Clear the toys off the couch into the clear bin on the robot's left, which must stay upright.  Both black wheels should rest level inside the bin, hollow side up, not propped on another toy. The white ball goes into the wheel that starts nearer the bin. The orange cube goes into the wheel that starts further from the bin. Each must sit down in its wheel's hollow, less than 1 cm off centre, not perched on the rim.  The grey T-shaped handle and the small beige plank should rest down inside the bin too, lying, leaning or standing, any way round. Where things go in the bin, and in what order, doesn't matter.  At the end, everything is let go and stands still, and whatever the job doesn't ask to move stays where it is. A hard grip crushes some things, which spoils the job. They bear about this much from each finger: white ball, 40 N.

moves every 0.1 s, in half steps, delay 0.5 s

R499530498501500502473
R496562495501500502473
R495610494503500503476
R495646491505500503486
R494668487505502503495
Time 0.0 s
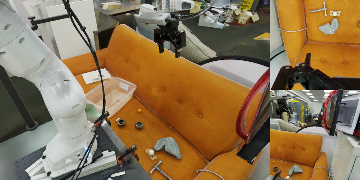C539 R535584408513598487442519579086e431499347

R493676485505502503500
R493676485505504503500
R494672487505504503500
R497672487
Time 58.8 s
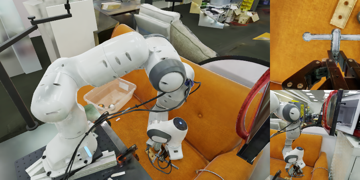C539 R538728383489599507553500585015e517560368

R442482650499450493490
R446484652501450492490
R445484650501450492490
R442484650501450492490
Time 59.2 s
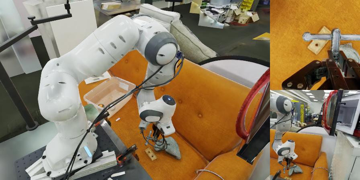C539 R526720408488599505526498596015e509552385

R436486650501450492490
R432486648501450492490
R425486646501450492490
R421488644501450492490
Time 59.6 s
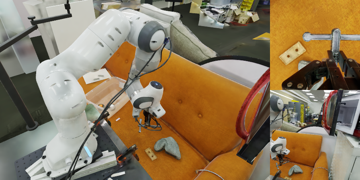C539 R514718432489599504500496600015e498551401

R417488643501450492490
R411490642502450490490
R406494639502450490490
R399498637502450490490
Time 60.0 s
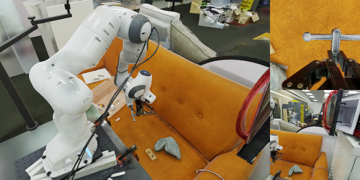C539 R499716458491600502471495596015e483550415

R393502634503450492490
R391506633503450492490
R389510632503450492490
R389514635503450492490
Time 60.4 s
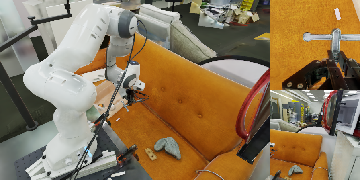C539 R485713476492600502450495586015e471551422

R388530636503450492490
R386546637506448492490
R396586634506446492490
R405620632506446492490
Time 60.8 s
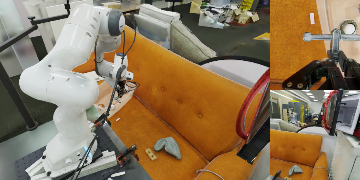C539 R464710496494600501427495568015e457554428

R432658605506454495490
R454682582507462496490
R477672556507474499490
R488650542507484499490
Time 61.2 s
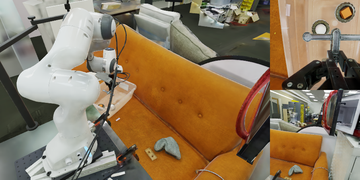C539 R448711511497600501414497551015e449564431

R492610536507490499490
R489578536508492501490
R484548527508492501490
R480530514507494502490
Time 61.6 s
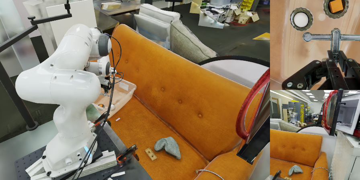C539 R440731521499600500406499535015e443587433

R481518508506494500490
R481510508504494502490
R481506511504494502490
R479506510504494502490
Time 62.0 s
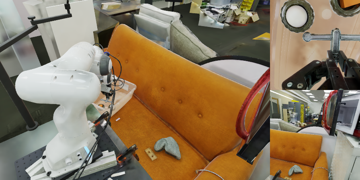C539 R441745522499600501406499533015e443606429

R480508507504494502490
R480510507504494502490
R481510506504494502490
R487508506
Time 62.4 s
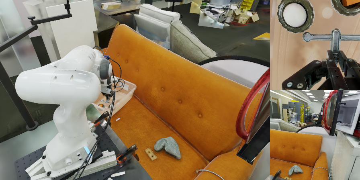C539 R441746522499600501406499533015e443610428

R494504505
R500502506
R501500504
R501498504
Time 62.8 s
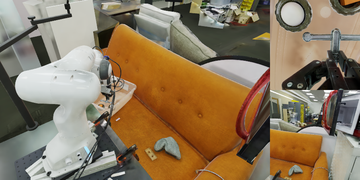C539 R440747523499600502405499531015e442610428

hold
hold
hold
hold
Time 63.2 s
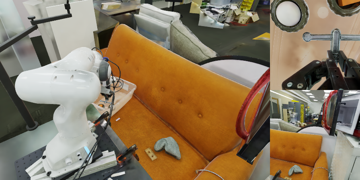C539 R439748523499600503405498530015e441612427

hold
hold
hold
hold
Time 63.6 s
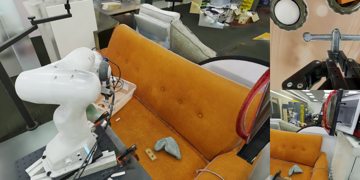C539 R439748524498600503405497530015e442612427

hold
R500500497499500498514
R500500497499500498514
R499500498499500498514
R499500498499500498507
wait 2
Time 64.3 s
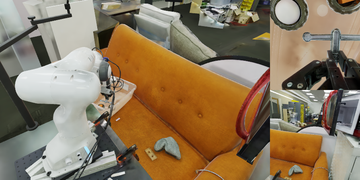C539 R439748524498600503405497531015e442612427

hold
hold
hold
hold
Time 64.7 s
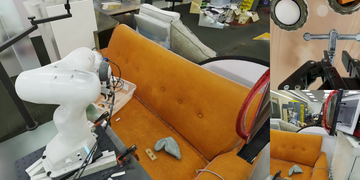C539 R439748524498600503405497531029e442612427

hold
R502468499
R502436499
R502384499
R503338495
R527320467497512503523
R552320434495522504523
R586366382490540506520
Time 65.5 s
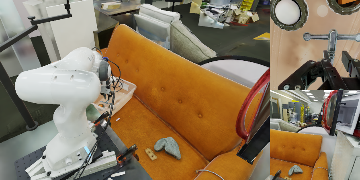C539 R439746524499600503405498530029e442608429

R605420328485554507511
R613476297484562509500
R614500304489566509500
R611502331495568510500
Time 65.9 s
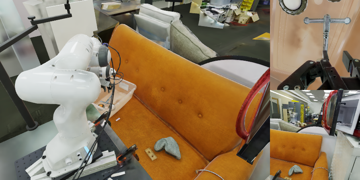C539 R442723532499600509406497534040e444588433

R607496355497568508500
R602492367499568508500
R598492374501568507500
R593494372501566507500
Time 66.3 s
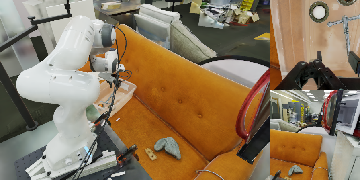C539 R464717508498600502424497564052e454566431

R586496370501566507500
R581498370501568507500
R574498371502568509500
R567498369504568507500
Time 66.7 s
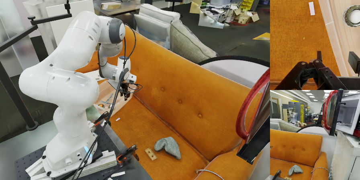C539 R482720490496600501448497585052e464561428

R562498370504568507500
R557498367504568507500
R554498367504566507500
R547500365502566506500
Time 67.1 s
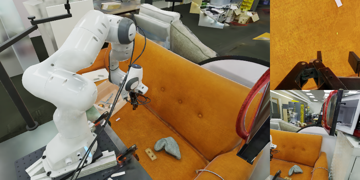C539 R500723468494600500481499598052e477559422

R543502363502568506500
R539504364502568506500
R537508365504568505500
R539516367504568505500
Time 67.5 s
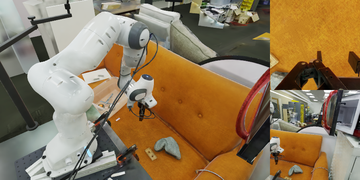C539 R513726444492600502517500598052e491559412

R540522368504568505500
R539534380504566505500
R537546392504562502500
R523554438504542499500
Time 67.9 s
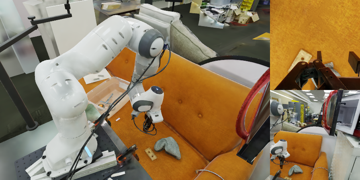C539 R522728419490599503551503586052e504559398

R514562480506524498500
R509548516505510496500
R506532534505504496500
R507516539505500496500
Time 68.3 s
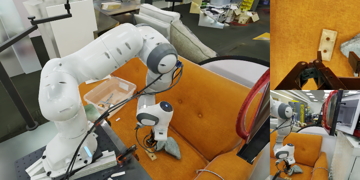C539 R528732394488599505577506563052e515563381

R509504535503500495500
R509500529503500495500
R508500528503500495500
R505500522
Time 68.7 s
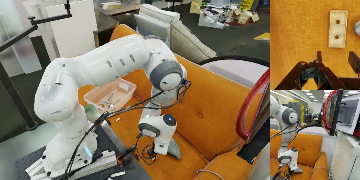C539 R529739387487599507583507555052e519569373

R503502513
R501502504
hold
hold
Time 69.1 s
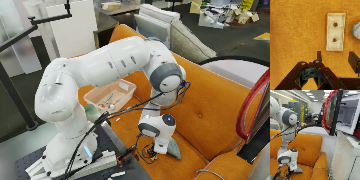C539 R530739390489599507583505555052e519571373

hold
hold
hold
R501522502
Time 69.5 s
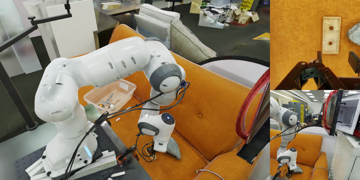C539 R530740392490599508583504555052e519571374

R502546506
R499568508
R497580508
R497574508
R498562507
R500544506
R500528503
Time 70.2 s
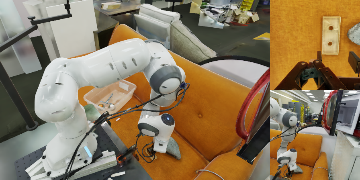C539 R530743392490599508584504555052e519575374

R501516502
R503508500
R504502502
hold
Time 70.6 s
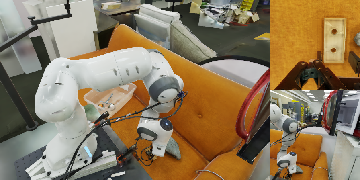C539 R528753393489599509584504553052e519584374

hold
hold
hold
hold
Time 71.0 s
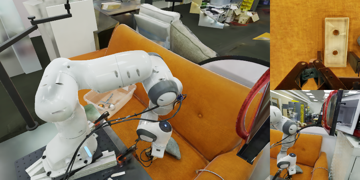C539 R529754393490599508585504553052e519586374

hold
R499500496
R499500496
R499500496
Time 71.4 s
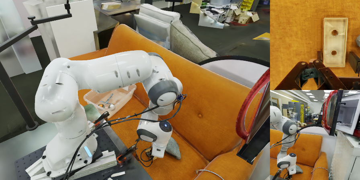C539 R529754393490599509584504554052e519586374

hold
hold
hold
hold
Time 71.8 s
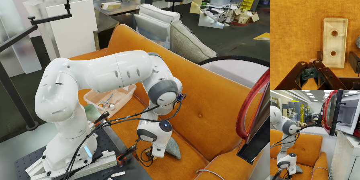C539 R529754393490599508583504555052e519586374

R498500501501502502460
R498500501501502502460
R498500501501502502460
R498500501501502502461
R498500501501502502462
R498500501501502502462
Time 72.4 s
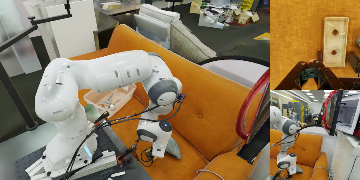C539 R529754393490599508583504555049e519586375

R498500501501502502462
hold
hold
hold
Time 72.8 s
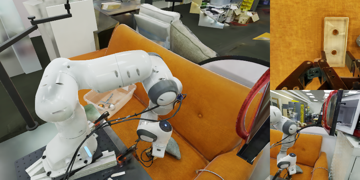C539 R529754393490599508583504555038e519586374

hold
R500468500
R502436499
R491390521500492500490
R482348544499486498490
R461340584497480497490
R441346609493478495490
R421370629490478495490
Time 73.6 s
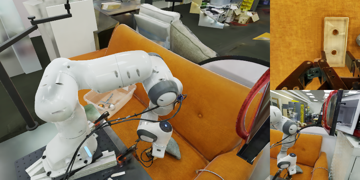C539 R529753393490599509584504554038e519583374

R410394638490478495490
R408416642490478495490
R413430638490478495490
R422436633492480494490
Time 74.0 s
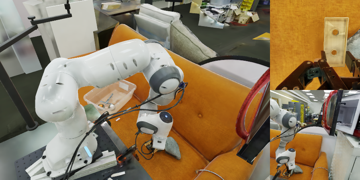C539 R527737403490599510580502560038e515570380

R429438635492480494490
R432440642493480492490
R435440648495480494490
R433442655496480493490
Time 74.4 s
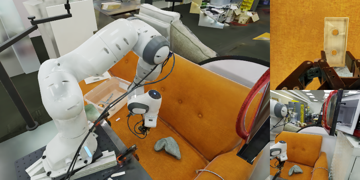C539 R511724429491599505571502571038e499557402

R430444658496482493490
R430444658496480493490
R428446659496480493490
R428448659496478495490
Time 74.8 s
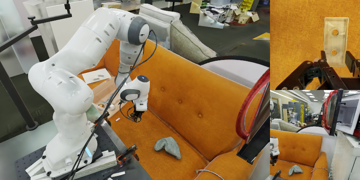C539 R500719447493600502563503577038e481552416

R428450659496478495490
R430464661498478494490
R431480665496478493490
R431526659496478493490
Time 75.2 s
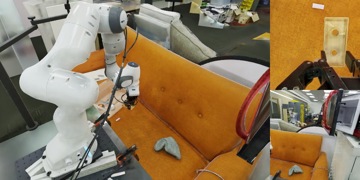C539 R489712470496600499555503583038e460550425

R433566658496478493490
R447618638498476491490
R462656622498476491490
R479680589499480493490
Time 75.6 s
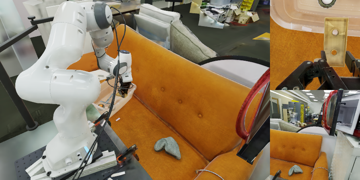C539 R477704492497600497546504589038e447552429

R488688566500482494490
R490660550502488496490
R491628545504492499490
R490588543506494500490
